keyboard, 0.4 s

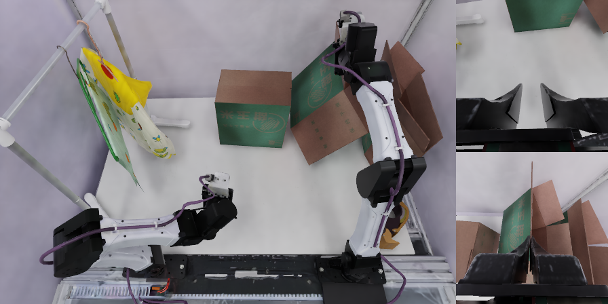R 334 599 694, 17 42 89, 98 -20 -9, 2. L -60 844 360, 19 42 89, 98 1 -21, 39. Camera 953, -4 85 53, 100 5 0

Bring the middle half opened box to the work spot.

R> d1 f1 x2
